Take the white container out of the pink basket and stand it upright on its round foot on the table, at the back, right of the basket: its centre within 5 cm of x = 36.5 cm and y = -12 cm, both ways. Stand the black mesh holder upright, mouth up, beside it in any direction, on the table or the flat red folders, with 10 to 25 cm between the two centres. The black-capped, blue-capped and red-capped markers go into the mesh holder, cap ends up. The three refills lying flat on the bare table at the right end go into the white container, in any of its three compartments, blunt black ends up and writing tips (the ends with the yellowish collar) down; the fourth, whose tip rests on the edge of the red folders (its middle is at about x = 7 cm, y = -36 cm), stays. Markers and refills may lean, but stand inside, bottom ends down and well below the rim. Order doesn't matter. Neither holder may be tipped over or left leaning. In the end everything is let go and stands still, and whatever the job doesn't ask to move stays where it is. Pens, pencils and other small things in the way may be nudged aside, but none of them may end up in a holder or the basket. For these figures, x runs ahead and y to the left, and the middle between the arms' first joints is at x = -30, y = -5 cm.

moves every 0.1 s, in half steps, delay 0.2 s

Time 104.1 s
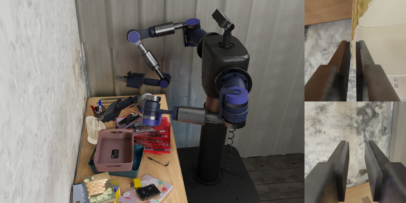C534 R439764706403500523523508597015e470696715 L413806647423562513483499401005e499715564

L502504500502500500523
L502504500500500500511
hold
hold
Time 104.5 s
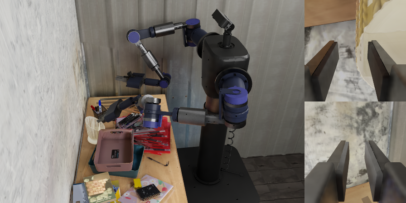C534 R439764706403500523523508597015e470696715 L414807648423562514483500402028e499716563

hold
L518460498
L539420494
L541400492
L541402492
L536408466500494500500
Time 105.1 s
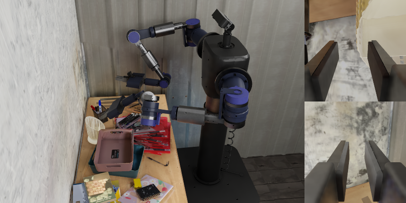C534 R439764706403500523523508597015e470696715 L420798647423562514482499402028e497710560

L533412437500488500500
L530414427500486500500
L530414429500486500500
L530416431500486500500
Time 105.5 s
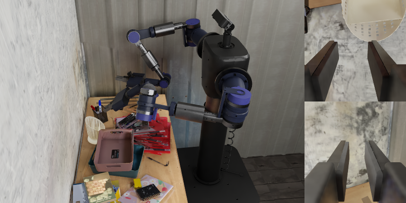C534 R439764706403500523523508597015e470696715 L428779638422562509488499401028e494696551

L529416433500486500500
L531418433500486502500
L529420435500488502500
L529422435500488500500
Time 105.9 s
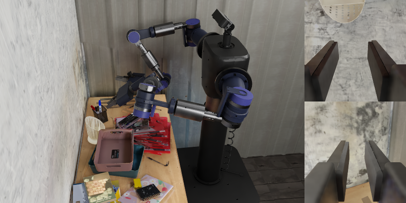C534 R439764706403500523523508597015e470696715 L435762624422563501498499400028e493684541

L529422435502486500500
L529422437502486500500
L529424437500486500500e506470458
L516454463500492500500e503490476
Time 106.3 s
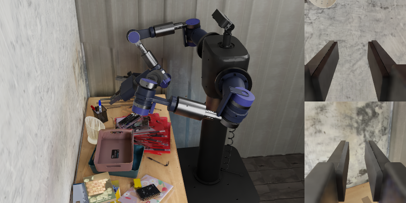C534 R439764706403500523523508597015e470696715 L442746610422562494508499400028e494674532

L505488490
hold
hold
hold
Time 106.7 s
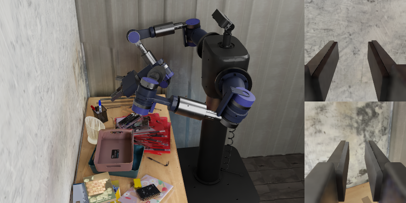C534 R439764706403500523523508597015e470695714 L444737604422562490513500401028e495671527

R495494493498496502500e500492498
R481478470489486509500e505478487
R466456440478472518500e511460473
R455436411469458525500e518444462
R452416388465446528500e527430453
R457400371465436526500e536420447
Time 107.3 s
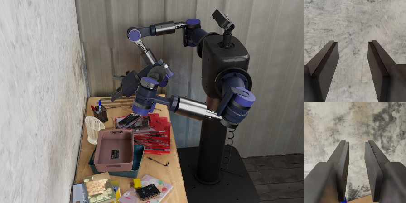C534 R434758697401493509507521598015e472690711 L444737604422562490513500401028e495671527

R468388362469428523500e546412447
R484384364476424518500e552408447
R500390371485424512500e559412452
R512400387497428508500e561418456
